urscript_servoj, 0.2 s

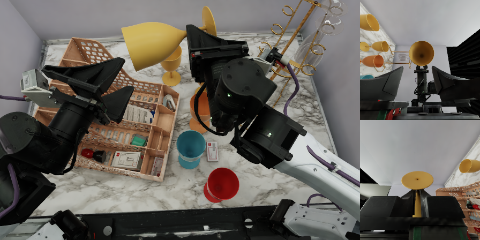R joints 50 77 77 2 48 85, 352 -53 449, 100 3 1, 1 -5 -100, 10. L joints -42 52 60 -8 -17 -90, 269 95 431, 91 -41 1, -1 0 100, 86. Camera 17 -9 797, 40 -1 -92, -5 -100 -1
servoj([0.8660, 1.3364, 1.3439, 0.0368, 0.8308, 1.4835]) # right
rq_move(226) # right
servoj([-0.7255, 0.9124, 1.0534, -0.1324, -0.2926, -1.5672]) # left
rq_move(3) # left

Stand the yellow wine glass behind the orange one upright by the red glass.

servoj([0.8710, 1.3585, 1.3732, 0.0025, 0.8374, 1.5274]) # right
rq_move(255) # right
servoj([-0.7046, 0.9501, 1.0916, -0.0834, -0.2558, -1.5744]) # left
rq_move(0) # left
